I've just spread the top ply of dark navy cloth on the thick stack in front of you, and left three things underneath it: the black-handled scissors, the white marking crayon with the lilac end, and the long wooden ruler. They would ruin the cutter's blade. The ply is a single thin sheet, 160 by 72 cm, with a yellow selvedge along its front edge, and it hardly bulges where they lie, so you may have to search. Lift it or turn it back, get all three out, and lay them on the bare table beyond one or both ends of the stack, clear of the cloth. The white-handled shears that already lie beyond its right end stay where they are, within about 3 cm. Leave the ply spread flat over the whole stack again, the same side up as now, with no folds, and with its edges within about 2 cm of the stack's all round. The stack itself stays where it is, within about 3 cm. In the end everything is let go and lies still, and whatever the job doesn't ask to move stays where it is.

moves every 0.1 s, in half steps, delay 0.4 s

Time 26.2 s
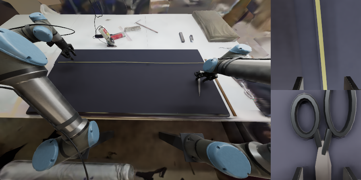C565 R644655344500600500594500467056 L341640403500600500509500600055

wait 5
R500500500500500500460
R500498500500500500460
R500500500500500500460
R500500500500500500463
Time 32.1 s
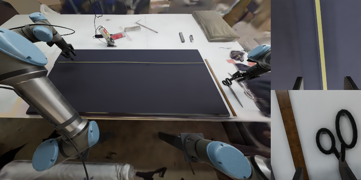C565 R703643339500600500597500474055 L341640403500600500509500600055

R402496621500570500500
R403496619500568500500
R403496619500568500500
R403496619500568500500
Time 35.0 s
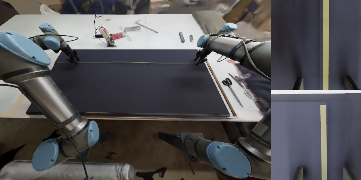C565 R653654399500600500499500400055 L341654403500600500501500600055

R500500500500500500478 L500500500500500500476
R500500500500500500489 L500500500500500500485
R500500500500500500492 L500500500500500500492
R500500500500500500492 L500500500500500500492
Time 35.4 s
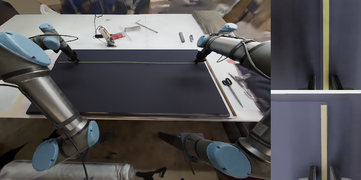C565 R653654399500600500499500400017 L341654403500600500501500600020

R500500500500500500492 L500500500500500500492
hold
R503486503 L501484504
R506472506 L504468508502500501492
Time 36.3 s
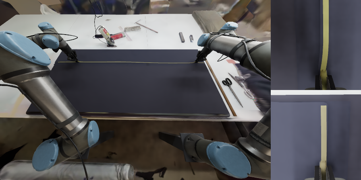C565 R653651400500600500499500400009 L341651404500600500501500600009

R502358575526500492492 L500360576527500507492
R503370592538500488492 L500372593540500512492
R502374600547500486492 L501376602549500512492
R502374600554500484492 L502376600552500514492
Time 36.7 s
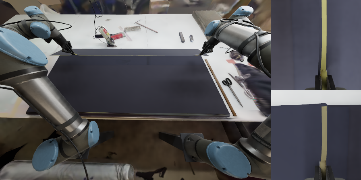C565 R654630407502600508499508400009 L342630411498600508501492600009

R503370592551500486492 L501372591551500513492
R502356568544500488492 L500358570543500510492
R502350549535500491492 L500348551537500510492
R501340515523500493492 L501342517523500506492
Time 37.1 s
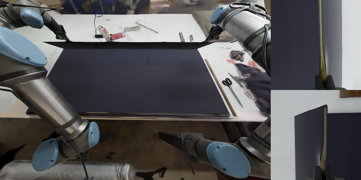C565 R655610421508596528501528404009 L342609425493595529502471596009

R501340496515500494491 L499342496515500505492
R501348458505500497491 L499350460
R500354439 L498358438
R500376405495500503491 L498378406494500498492
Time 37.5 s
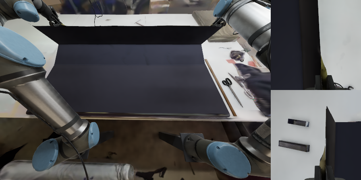C565 R655583436515582555504555417009 L342582439486582555505445583009

R502388389490500503491 L499390390491500497492
R501416367484500505491 L498418368482500496492
R499436358479500506491 L499434360479500495492
R500458350472500507491 L498460351471500492492
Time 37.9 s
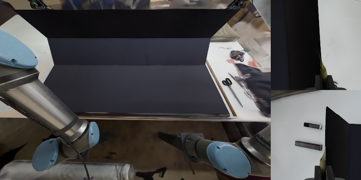C565 R655557429516580557505558418009 L342557432485580558505442581009

R501468348470500509492 L499470348469500492492
R500484344467500510492 L499484346467500493492
R501492342465500511492 L499494346465500492492
R500512344463500511492 L497514347463500492492
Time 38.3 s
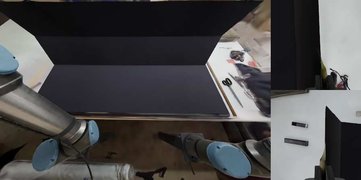C565 R655543405514587548503548412009 L342542408488587548504452587009

R499520346463500511492 L497524347463500492492
R499530346467500510492 L499532348467500493492
R501532348471500509492 L499536348469500492492
R500540350478500507492 L499542352477500494492
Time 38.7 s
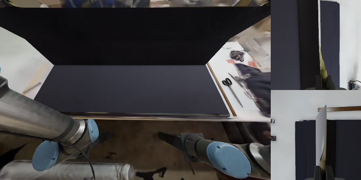C565 R654541380509595531501531405009 L342540384492595531502469595009

R499544352484500505492 L499548354482500496492
R500558356489500502492 L499558360490500499492
R500564363493500502492 L497568364492500497492
R501582374 L498584375
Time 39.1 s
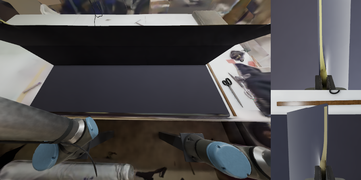C565 R654547349502600508500508400009 L341546353498600508501492600009

R500590382 L498594381
R500606394 L498608394
R500612401 L497614402
R501622410 L499622411
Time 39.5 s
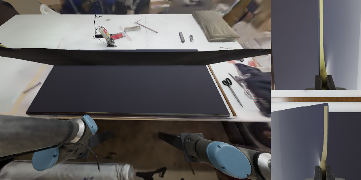C565 R654558324500600500500500400009 L341558327500600500501500600009

R499624415 L499626415
R501628422 L499630422
R500630426 L498632425
R500632430 L498634430
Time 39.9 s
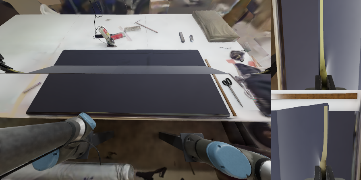C565 R654578304500600500500500400009 L341577308501600500501500600009

R500634432 L498636432
R500634432 L498636432
R500632430 L498634430
R500634437 L499636434
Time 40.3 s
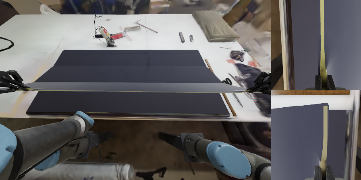C565 R654602290500600500500500400009 L341601294500600500501500600009

R501636441 L499638441
R500626456 L498626455
R501612466 L499612466
R500578481 L498578480
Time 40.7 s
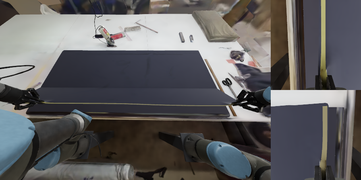C565 R654627278500600500500500400009 L341626281500600500501500600009

R501556485 L499556485
R500524494 L498524493
R501510496 L499510496
L500500500
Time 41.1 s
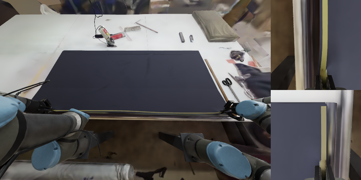C565 R654647271500600500500500400009 L341646274500600500501500600009

hold
R502498501498500499540 L500500500500500500540
R502498501498500499540 L500500500500500500540
R502498501500500500540 L500498500500500500540
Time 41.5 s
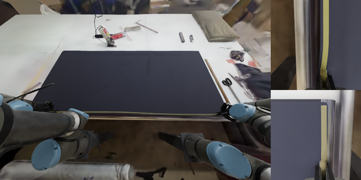C565 R653654269500600500500500400009 L341653272500600500501500600009

R499498502500500500534 L500498500500500500536
R499486502500500500521 L500486500500500500523
R500474500500500500509 L497474501500500500510
R502446501 L497446501
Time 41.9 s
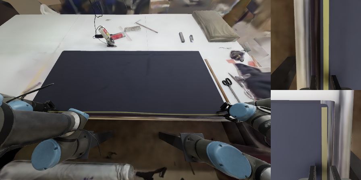C565 R654654269500600499500499400028 L341653272500600500501500600026

R500428500 L497428501
R499416502 L500416500
R499418502 L500418500
R499436502 L500436500
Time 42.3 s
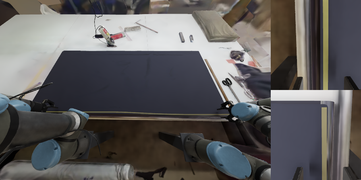C565 R654651269500600500500500400055 L341650272501600500501500600056

R499454502 L497454501
R500480500 L500478500
R499490502 L500490500
hold
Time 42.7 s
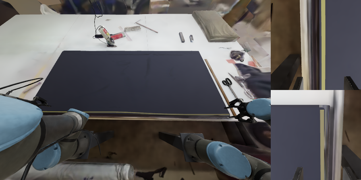C565 R654637269500600500500500400055 L341636272501600500501500600055

hold
hold
hold
hold
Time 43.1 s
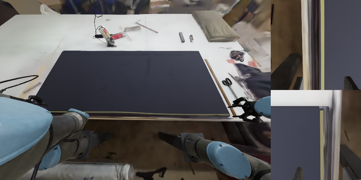C565 R654633269500600500500500400055 L341632272500600500501500600055

hold
hold
hold
hold
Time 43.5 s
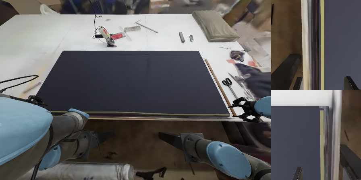C565 R654632269500600500500500400055 L341632272500600500501500600055

hold
hold
hold
hold
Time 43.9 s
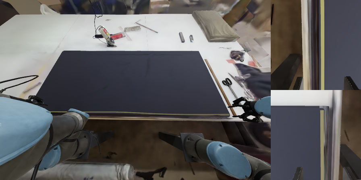C565 R654632269500600500500500400055 L341632272500600500501500600055

done
